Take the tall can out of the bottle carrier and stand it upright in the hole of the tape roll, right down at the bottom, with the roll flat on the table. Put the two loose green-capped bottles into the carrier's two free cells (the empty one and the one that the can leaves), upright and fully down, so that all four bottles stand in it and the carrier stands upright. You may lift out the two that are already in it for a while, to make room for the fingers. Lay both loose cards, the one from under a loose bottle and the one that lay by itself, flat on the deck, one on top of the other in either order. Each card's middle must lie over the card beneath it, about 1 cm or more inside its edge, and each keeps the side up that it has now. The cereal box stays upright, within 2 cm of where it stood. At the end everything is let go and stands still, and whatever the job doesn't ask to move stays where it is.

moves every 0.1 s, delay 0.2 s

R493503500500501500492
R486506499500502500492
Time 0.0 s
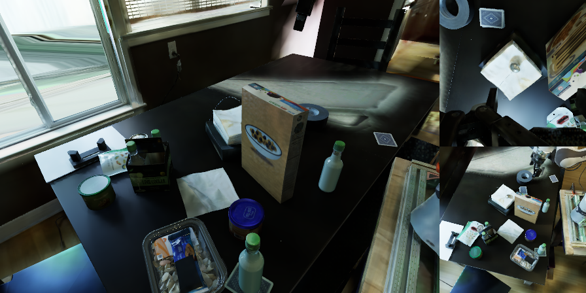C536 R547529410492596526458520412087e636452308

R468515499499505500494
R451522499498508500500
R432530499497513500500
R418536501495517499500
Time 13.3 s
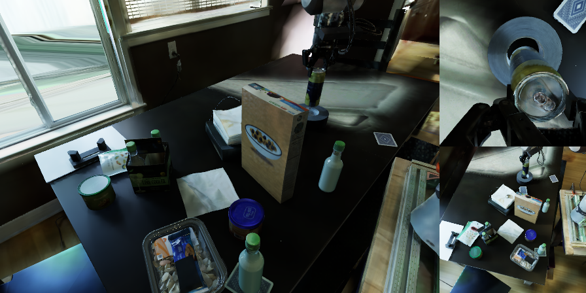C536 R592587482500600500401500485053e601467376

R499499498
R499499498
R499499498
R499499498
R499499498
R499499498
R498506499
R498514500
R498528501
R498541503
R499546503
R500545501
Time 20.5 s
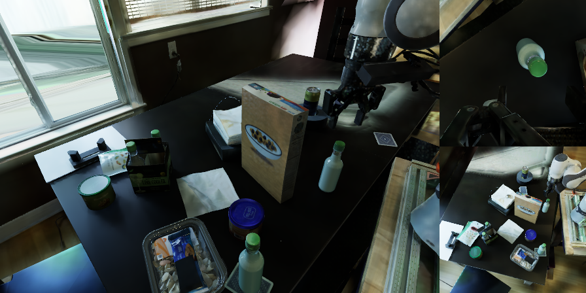C536 R578586385500600500401500483069e642453311

R502497493e513507497
R504499494e506504496
R505500494499502498500
R503500495e503502497
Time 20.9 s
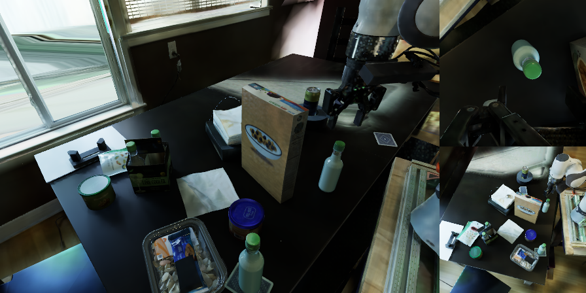C536 R577585384498600500401498484069e650456314

R501499497e501501497
hold
hold
hold
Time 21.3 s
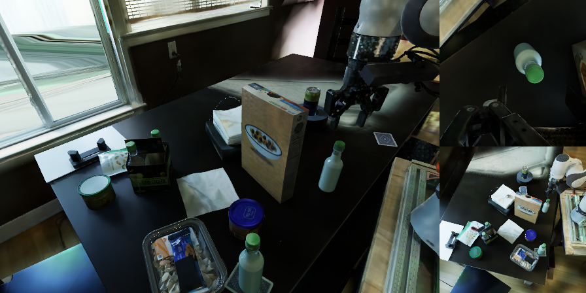C536 R578585383499600500401499485069e652457313

hold
hold
hold
hold
hold
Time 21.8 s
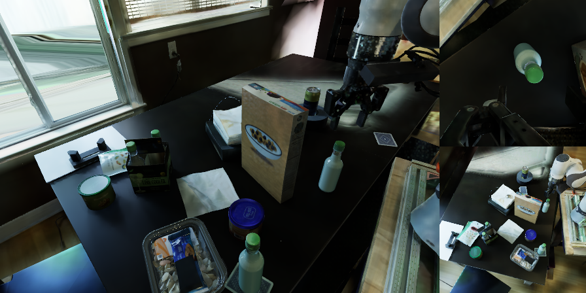C536 R578585382499600500401499485069e652457313

hold
hold
hold
hold
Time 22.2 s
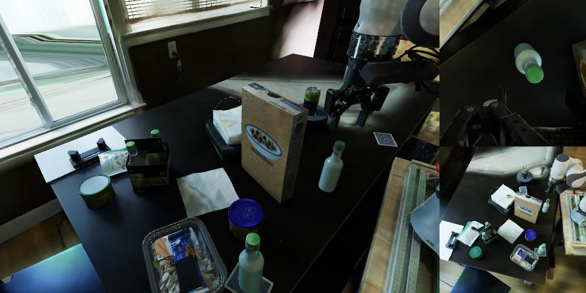C536 R578585382499600500401499486069e652457313

R499505500500499500482
R497510499500499500482
R496516499500499500485
R494520499501500500495
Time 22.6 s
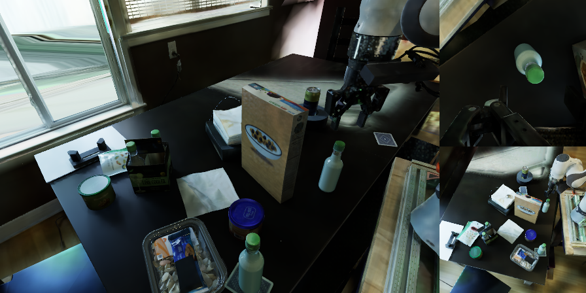C536 R578586382500600499401500485056e652457314

R492523499
R491524499
R491518500
R493516501
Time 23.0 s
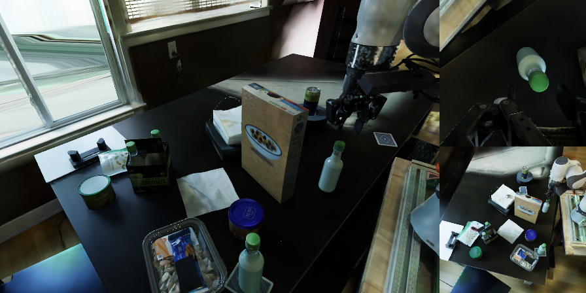C536 R578591381501600499401501485051e653457320

R494514503
R495513503
R495513503
R495513503
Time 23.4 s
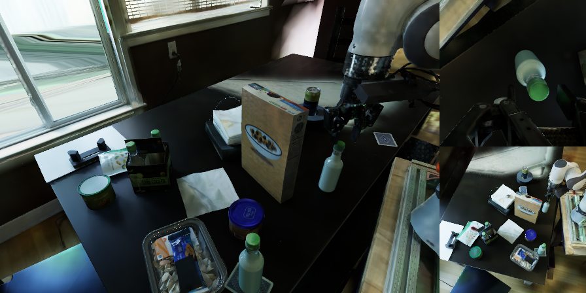C536 R578595381501600498401500485051e651456326

R495510503
R495509503
R495509503
R494508503
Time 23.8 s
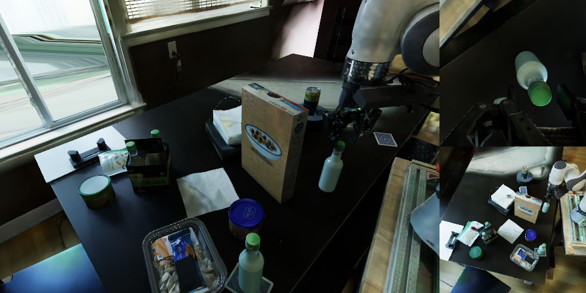C536 R578597380501600498401501485051e648455329

R495507503
R495505503
R495504503
R494503503502500501460
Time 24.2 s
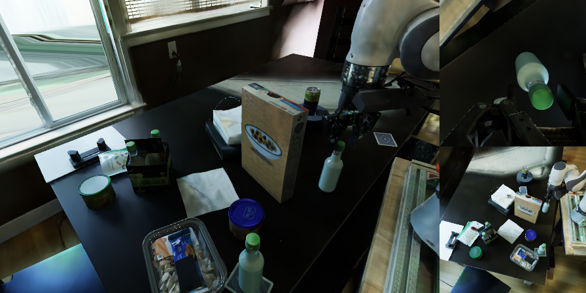C536 R578599380501600498401501485051e646454330

R494502503502500502460
R495502503501500501460
R497501503501500501461
R498499503501500500471
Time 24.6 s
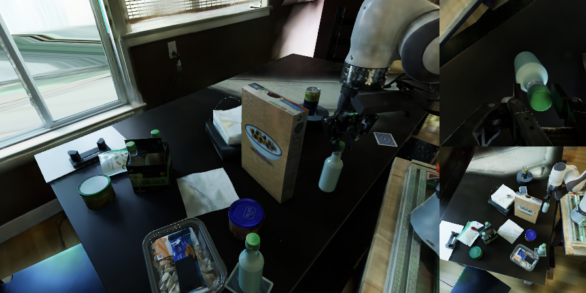C536 R577600380500600499401500485027e646454332

R500499502501500500474
R500499502500500500474
R500499502500500500474
hold
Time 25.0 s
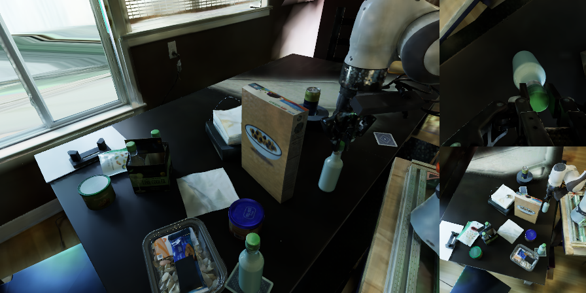C536 R577600381500600500401500485025e646454333

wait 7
R500493500
R500485500
R497478505
R493472509
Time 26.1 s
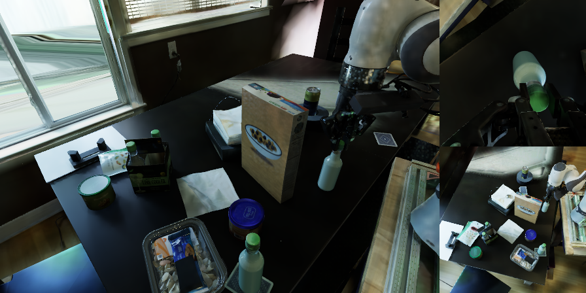C536 R577599382500600500401500485025e647455332

R483465521499502501490
R476459532499503501490
R466453544499504501490e495500519
R459449553499504500490e481494525
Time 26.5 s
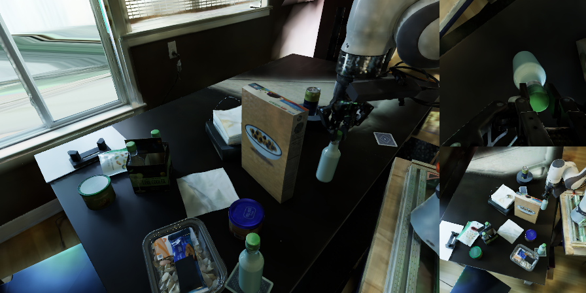C536 R573591387500600501401500488025e651456332

R455447557499505499490
R453448560498505498490
R453453560498506497490
R453457559498506496490
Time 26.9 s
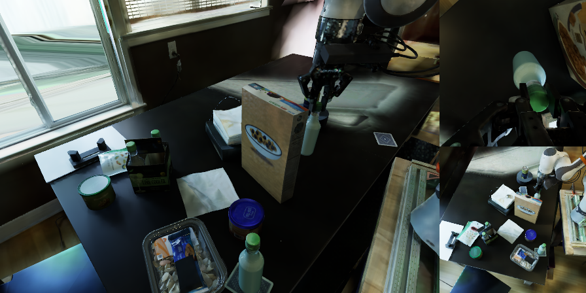C536 R560575403497600501400497494025e646455338

R453462553499506496490
R452466549500506496490
R452471541500506495490e408487493
R453475536500506495490e401492484
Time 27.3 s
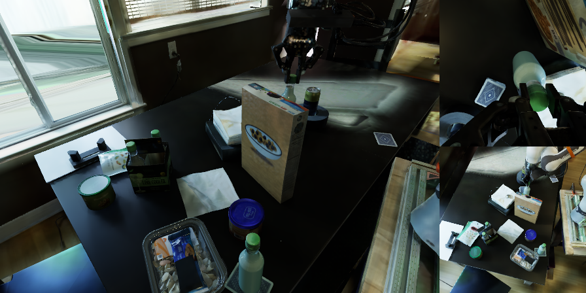C536 R545563418496600500400496501025e630452344

R453479529500505495490
R453484524501505494490
R451488516501505494490
R448491510501505495490
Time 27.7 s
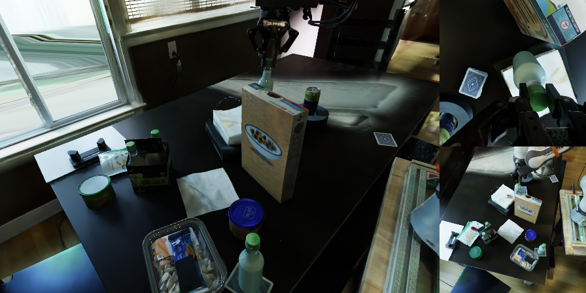C536 R529556426495600499400495508025e607450341

R443493501500506495490
R439494494499506496490
R435494485499508496490
R432494478499509497490
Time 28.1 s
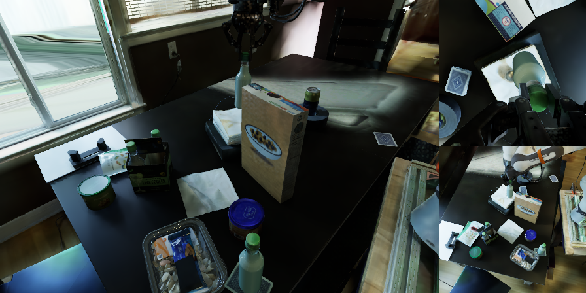C536 R511552425497600501401497512025e587453335

R429493470499511497490
R427491464498511498490
R426492459498511498490
R426493456498511498490
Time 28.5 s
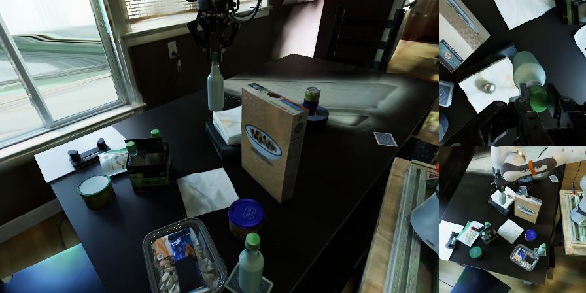C536 R489549416498600501402498519025e573459331

R428499455498510498490
R429505454498510498490e460532498
R437512460499509498490e463532501
R444517466498508498490
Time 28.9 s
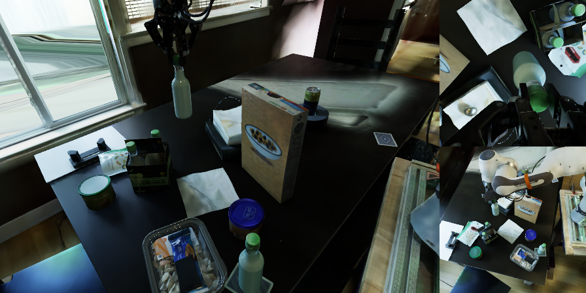C536 R467547400498600501404498527025e563465327

R460517479498507498490
R472514489497506499490
R483510498497505499490
R490505501496504499490
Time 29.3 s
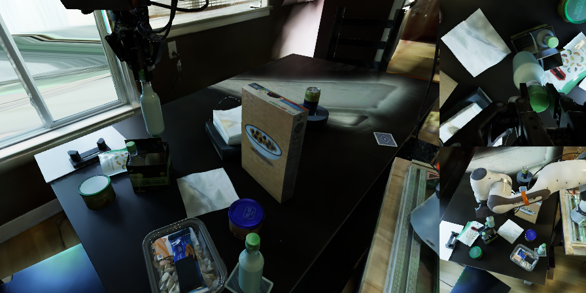C536 R452552388499600503405498531025e556472325

R495502503496504500490
R498501504496503500490
R500501503496503500490
R501501503496503500490
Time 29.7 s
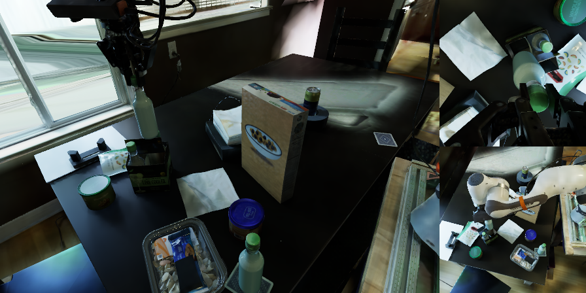C536 R449553388500600504405499532025e553475325

R501502502496503500490
R501502502496503500490
R501502503496503500490
R500501502497502500490
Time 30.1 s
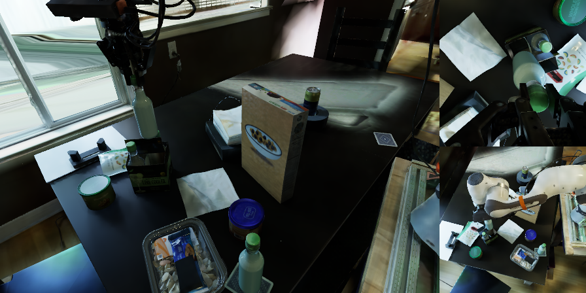C536 R449553388500600502406499533025e553475326

hold
hold
R499500498
hold
